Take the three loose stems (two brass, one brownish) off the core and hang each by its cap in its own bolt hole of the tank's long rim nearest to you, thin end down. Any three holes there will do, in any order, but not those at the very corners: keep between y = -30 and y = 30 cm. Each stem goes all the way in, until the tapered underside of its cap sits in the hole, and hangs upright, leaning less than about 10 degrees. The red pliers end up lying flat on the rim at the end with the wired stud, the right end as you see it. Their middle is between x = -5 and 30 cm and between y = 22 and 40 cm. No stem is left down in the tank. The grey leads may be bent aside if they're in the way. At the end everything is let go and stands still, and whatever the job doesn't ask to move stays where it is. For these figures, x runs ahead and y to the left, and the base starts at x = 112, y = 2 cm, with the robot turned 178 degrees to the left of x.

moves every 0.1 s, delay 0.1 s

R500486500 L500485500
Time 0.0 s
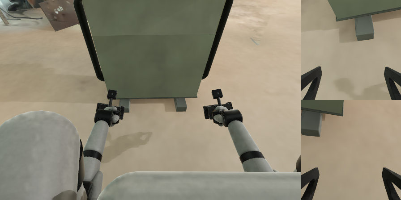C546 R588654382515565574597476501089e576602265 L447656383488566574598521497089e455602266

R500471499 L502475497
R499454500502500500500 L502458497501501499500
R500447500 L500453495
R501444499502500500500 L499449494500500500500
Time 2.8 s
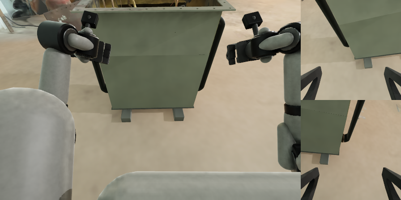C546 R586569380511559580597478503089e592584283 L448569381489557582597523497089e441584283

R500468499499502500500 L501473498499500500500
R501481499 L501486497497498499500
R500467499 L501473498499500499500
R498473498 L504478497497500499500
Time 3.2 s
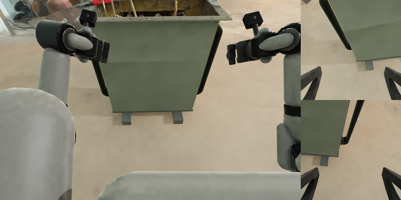C546 R584570379511558580597478502089e590584281 L445568380488555582597524498089e439585282

R501456500503499500500 L502464498500502500500
R500467499500501500500 L501472497498499500500
R502458499502500500500 L500461498501501500500
R499468499500501500500 L501472498498499499500
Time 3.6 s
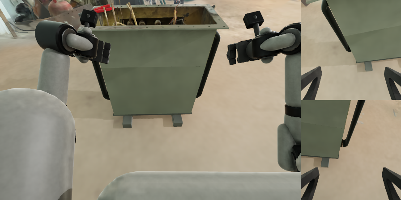C545 R582568387510558581598478504089e589583289 L445567387489555583597523497089e438584289

R501457499503500499500 L500462498501501499500
R501467499499502500500 L500473498499500500500
R501481499 L502485498497498500500
R502468499501501500500 L501473498499500500500
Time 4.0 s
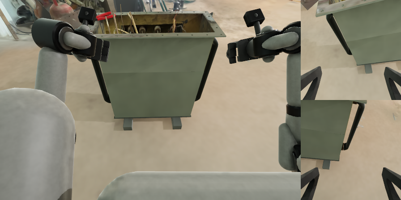C546 R583569377509557582598478505089e590586280 L446568378490554584597523497089e438586281

R500473499500502500500 L503478497497500498500
R501458500502500499500 L501464498501502499500
R500467499500502500500 L501473498498499499500
R501458499502500500500 L499464498501501500500
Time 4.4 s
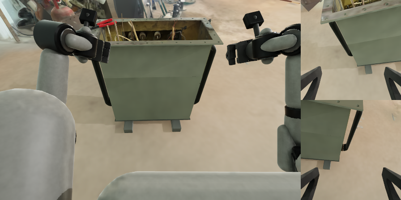C546 R581565375509558581598479504089e588582278 L445563377490554584597523496089e437582280

R501469499499502500500 L501474498497499499500
R502461499502500499500 L501464498500501500500
R500469499499502499500 L502474498497499499500
R500468499501501500500 L499472498499499500500
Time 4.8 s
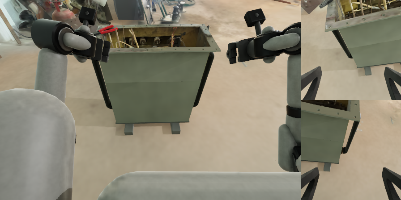C546 R583567377509556582598479504089e590585280 L448565379492553584597523495089e438585281

R500478499499502500500 L500482498497498500500
R500473499 L502477497
R501481499 L502486497
R501487499 L502493498
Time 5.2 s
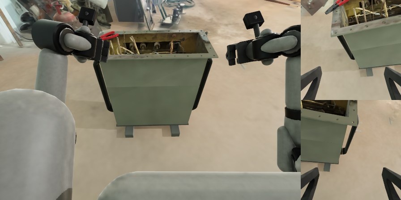C546 R584569377509557582598478505089e592586280 L448566377489553584597524498089e441586280

R500494500e499499501 L502501498e501501500
R501497501e500505503 L501505498e500507500
Re500507503 L501507498e500508500
Re500507503 L501506499e500509501
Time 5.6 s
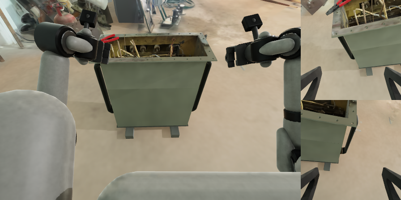C546 R583571379510557581598478504089e590587281 L447569380490554584597523497089e439587283

Re500507503 L501504499e499508501
Re500507503 L500502500e498507502
Re500507503 Le498507502
Re500507503 Le498507502
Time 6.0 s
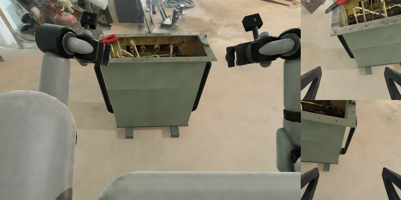C546 R583571379510557582598478503089e590588281 L447570380490555583597523497089e440587283

Re501507503 Le498507502
B505499501
B510498501
B514497501
B517496500
B518496500
B519496500
